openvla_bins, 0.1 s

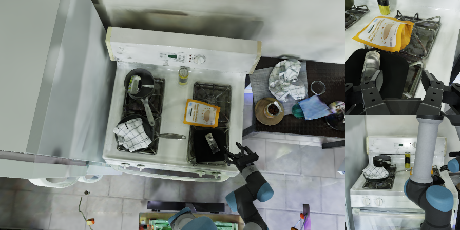R 300 162 1296, -31 -59 74, 94 -30 15, 58. Camera 1597, 0 -21 -98

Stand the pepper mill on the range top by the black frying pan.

122 130 128 132 128 126 173
